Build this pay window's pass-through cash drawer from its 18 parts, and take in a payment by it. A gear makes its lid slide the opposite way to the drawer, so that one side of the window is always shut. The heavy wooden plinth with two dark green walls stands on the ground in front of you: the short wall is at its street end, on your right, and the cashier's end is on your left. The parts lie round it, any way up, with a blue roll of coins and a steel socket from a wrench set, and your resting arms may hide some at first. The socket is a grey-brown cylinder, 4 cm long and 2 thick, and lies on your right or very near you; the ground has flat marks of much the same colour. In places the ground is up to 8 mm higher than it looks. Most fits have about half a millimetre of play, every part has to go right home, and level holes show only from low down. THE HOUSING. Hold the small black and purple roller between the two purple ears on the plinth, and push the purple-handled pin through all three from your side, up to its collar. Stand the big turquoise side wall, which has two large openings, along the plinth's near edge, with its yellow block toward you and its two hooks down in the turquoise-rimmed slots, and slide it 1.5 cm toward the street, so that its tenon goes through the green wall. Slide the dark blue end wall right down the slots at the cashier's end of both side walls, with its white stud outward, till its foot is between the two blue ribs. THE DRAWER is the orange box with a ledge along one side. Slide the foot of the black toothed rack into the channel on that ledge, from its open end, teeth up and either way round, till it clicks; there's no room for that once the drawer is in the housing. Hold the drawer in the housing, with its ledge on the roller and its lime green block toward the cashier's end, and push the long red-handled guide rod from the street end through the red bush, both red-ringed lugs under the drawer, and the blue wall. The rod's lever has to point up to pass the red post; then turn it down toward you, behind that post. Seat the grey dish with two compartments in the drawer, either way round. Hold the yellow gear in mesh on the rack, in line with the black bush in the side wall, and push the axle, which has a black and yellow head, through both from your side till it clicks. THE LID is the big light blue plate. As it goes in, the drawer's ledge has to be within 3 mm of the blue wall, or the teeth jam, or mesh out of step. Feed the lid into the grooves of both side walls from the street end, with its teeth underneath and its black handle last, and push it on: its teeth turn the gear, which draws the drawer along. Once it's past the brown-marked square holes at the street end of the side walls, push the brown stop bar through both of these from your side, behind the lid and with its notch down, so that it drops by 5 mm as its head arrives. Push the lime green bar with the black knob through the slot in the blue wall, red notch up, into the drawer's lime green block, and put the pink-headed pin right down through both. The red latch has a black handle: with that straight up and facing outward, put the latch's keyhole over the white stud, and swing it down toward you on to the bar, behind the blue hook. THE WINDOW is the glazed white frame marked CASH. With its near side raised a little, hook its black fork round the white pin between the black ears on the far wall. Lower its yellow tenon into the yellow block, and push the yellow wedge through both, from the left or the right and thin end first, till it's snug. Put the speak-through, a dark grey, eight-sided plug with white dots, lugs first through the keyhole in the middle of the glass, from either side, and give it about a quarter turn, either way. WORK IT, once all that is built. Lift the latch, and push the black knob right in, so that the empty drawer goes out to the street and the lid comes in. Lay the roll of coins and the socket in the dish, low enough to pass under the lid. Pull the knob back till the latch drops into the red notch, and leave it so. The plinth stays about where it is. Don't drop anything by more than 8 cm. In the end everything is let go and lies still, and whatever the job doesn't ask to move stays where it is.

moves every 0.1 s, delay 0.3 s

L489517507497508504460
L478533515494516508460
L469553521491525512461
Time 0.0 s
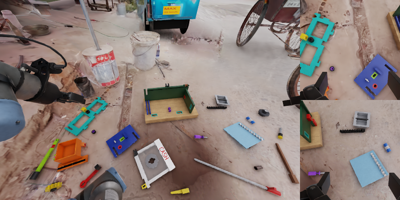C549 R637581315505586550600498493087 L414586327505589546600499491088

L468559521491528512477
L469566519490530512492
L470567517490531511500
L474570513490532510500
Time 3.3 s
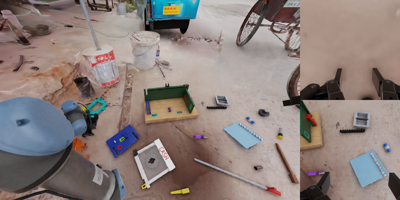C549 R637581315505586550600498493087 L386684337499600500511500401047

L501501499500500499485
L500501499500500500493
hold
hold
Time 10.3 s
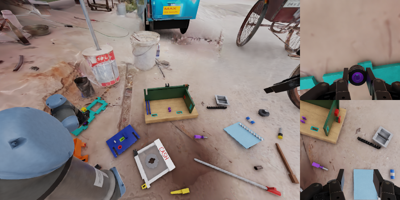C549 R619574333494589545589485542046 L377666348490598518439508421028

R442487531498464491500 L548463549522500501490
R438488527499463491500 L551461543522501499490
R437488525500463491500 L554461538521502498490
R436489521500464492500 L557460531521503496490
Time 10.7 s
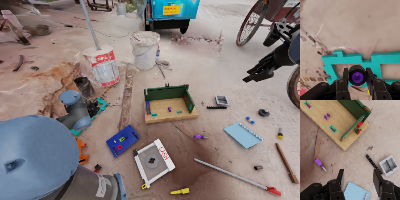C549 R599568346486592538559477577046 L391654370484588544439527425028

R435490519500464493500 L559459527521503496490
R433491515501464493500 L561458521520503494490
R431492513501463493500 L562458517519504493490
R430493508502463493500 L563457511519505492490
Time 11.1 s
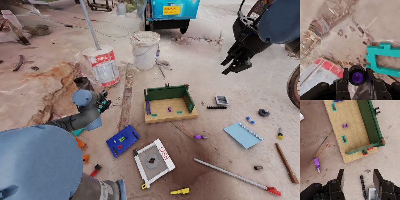C549 R576564354480594529515473595046 L411639384487573568438548437028

R430493505501463493500 L563456507519506491490
R429494500502464494500 L564457501518507490490
R429494498501464494500 L564457497517507490490
R429496494502463495500 L564458490517508489490
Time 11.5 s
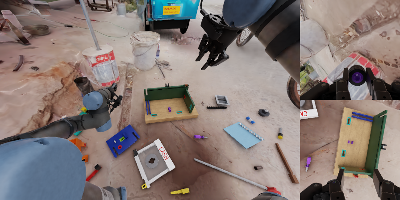C549 R550561358477595520467473590046 L434623390497554584441567455028

R429496491502463495500 L562458487516508488490
R442498490502470497500 L561458481516509488490
R454498490501477497500 L561458477515510488490
R477499494500488499500 L559459471515511487490
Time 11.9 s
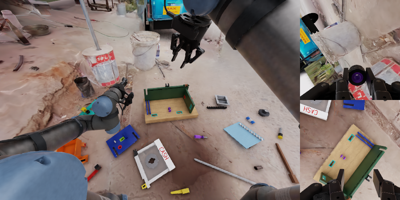C549 R524559357476597511428475565046 L457607388511533594447582477028

R489499497500495499500 L558461468514511486490
L555462463513512486490
L554462460513512486490
L548464457511513487490
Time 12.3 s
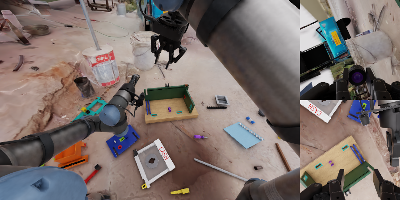C549 R509558354477597506413476543047 L480591379527511596460592501028

L545467457511512487490
L533475464508510490490
L525481471506508492490
L511490485503504496490
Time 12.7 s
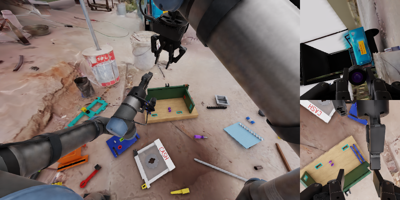C549 R510558354477597507413477543047 L499577365542490590478595521028

L505495493
hold
hold
hold
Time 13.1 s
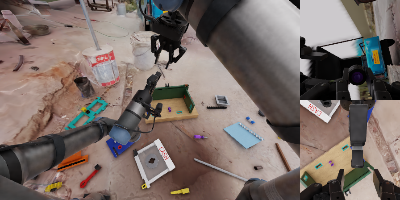C549 R509558354477597506413477543047 L507571356548479585489595529028

hold
R498512502
R495524503
R494529502
R495523501
R496519501
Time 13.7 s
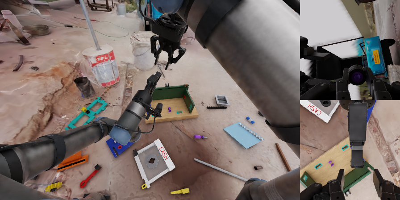C549 R509561354477597506413477543047 L507571356548479585489595529028

R496517501
R497512500
R498509500
R500504500
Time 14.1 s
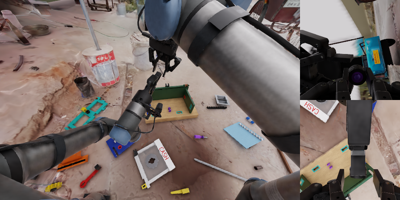C549 R507570355477597506413477543047 L507571356548479585489595529028

R500503499
R500500499500499500460
R500500499500499500460
R500499500500499500460
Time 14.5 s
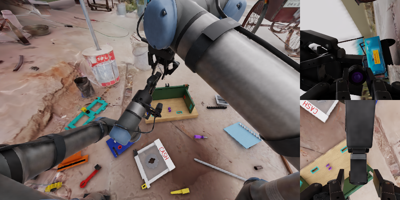C549 R506573355477597506413477543047 L507571356548479585489595529028

R500500500500500501468
R500500500500500501471
R500500500500500500471
R500500500500500500471
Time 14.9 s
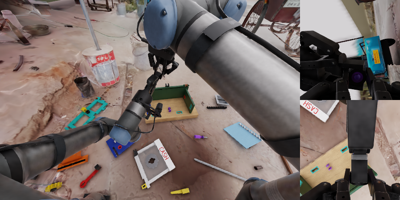C549 R506573355477597506413477543028 L507571356548479585489595529028

hold
hold
hold
L500500500500500500514
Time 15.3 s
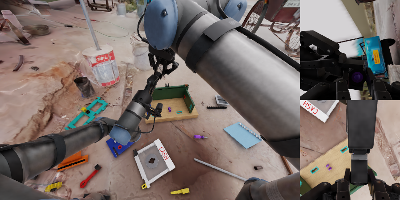C549 R506573355477597506413477543028 L507571356548479585489595529028

L500500499500500500512
L500500499500500500512
L500500500500500500506
hold
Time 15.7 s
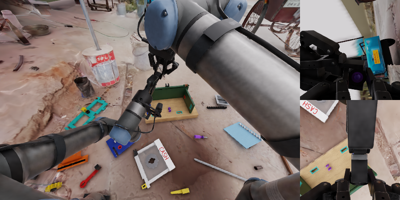C549 R506573355477597506413476543028 L507571356548479585489595529031

hold
R503516508499497498490 L489504481
R505533517498494496490 L478509463
R509555526497490494490 L461502461
R511564529497488493490 L452493474501500499500
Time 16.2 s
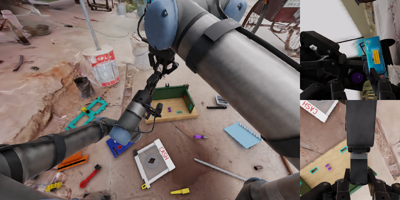C549 R506574355477597506413477543028 L507571355548479585489595529040

R515571529496487493490 L441480491
R517571528495487493490 L436475501
R520572524494487494490 L436475502
R521572522494487495490 L439480497499500501500
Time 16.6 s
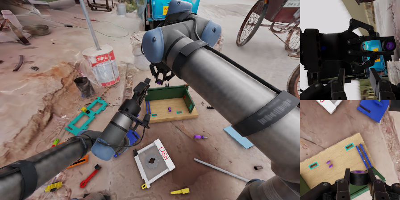C549 R509593364484599500406484532028 L493571343548479585490595530040

R523573518494487496490 L463490496
R525573515494487496490 L484496499
R527573511493487496490
R529572509492487496490
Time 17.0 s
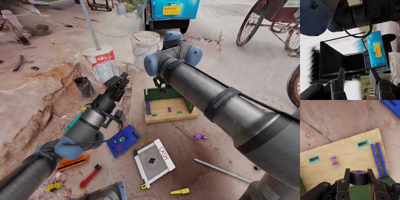C549 R516619373492599491402493516028 L471563343548479585489595530040

R528567505493488497490
R527562503493489498490
R521548500495491499490
R517538500495493499490
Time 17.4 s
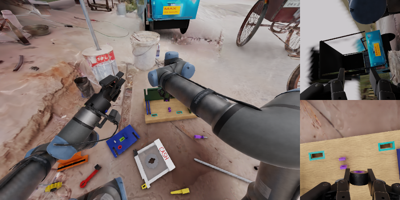C549 R526646377499598481400499500028 L469562343548479585489595529040

R509519499498496500490
R505509500
hold
hold
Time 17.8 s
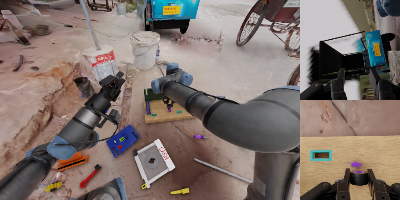C549 R533662377503597475401500489028 L469562343548479585489595529040

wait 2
R500500500505501500490
R499502500509501501490
R499502500512500501490
R499503501512500502490
